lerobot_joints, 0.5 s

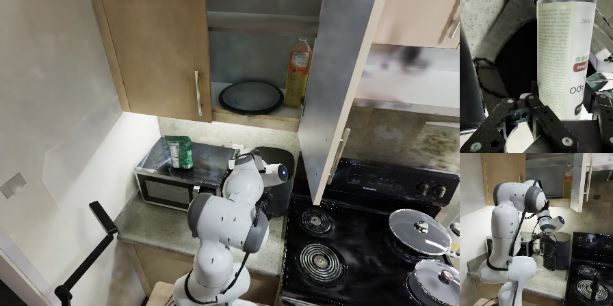R joints 27 -13 -38 -138 56 132 -77, 538 29 287, 39 65 -65, -57 72 39, 53. Camera -416 -141 1236, 77 15 -62, 19 -98 0
{"j1.pos": 27.3, "j2.pos": -12.9, "j3.pos": -38.3, "j4.pos": -137.9, "j5.pos": 55.6, "j6.pos": 131.9, "j7.pos": -76.9, "grip.pos": 60}

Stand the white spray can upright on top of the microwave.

{"j1.pos": 34.0, "j2.pos": -19.8, "j3.pos": -41.0, "j4.pos": -135.7, "j5.pos": 76.3, "j6.pos": 128.9, "j7.pos": -103.5, "grip.pos": 15}
